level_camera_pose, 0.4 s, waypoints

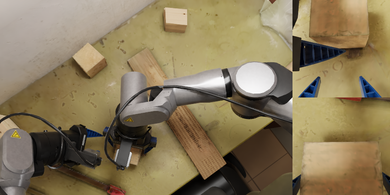R -56 842 3, -9 91 -41, -98 0 21, 100. L -157 820 15, 61 79 9, -20 26 -94, 49. Camera 900, 0 98 20, 100 0 0
R486711251491591459402500521100 L461705254561579509480526406049

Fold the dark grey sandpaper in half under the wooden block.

R488696258491591459402500521101 L461705254561579509480526406050
